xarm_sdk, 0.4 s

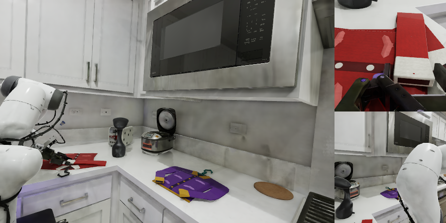R 326 476 25, 84 -36 -40, -40 -92 1, 63. Camera 29 -705 440, 70 71 -4, 71 -70 7
arm.set_servo_cartesian([326.4, 475.8, 25.1, 178.9, -66.2, -22.3])
arm.set_gripper_position(618)

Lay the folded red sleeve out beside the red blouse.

arm.set_servo_cartesian([331.5, 476.6, 25.4, 179.0, -66.9, -21.7])
arm.set_gripper_position(133)
